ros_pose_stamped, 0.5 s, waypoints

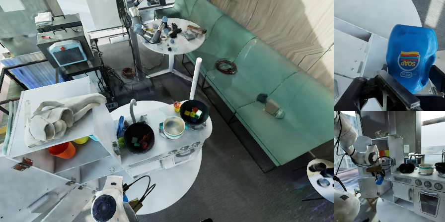R 461 183 423, 24 10 -97, -38 92 0, 65. Camera 298 -18 1284, 53 -19 -82, -33 -94 0
pose: {position: {x: 0.4613, y: 0.1831, z: 0.4235}, orientation: {x: -0.193, y: 0.972, z: 0.026, w: 0.129}}
gripper: {position: 0.0650}

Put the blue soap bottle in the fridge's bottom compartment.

pose: {position: {x: 0.5141, y: 0.2419, z: 0.2452}, orientation: {x: -0.156, y: 0.971, z: 0.039, w: 0.178}}
gripper: {position: 0.0244}
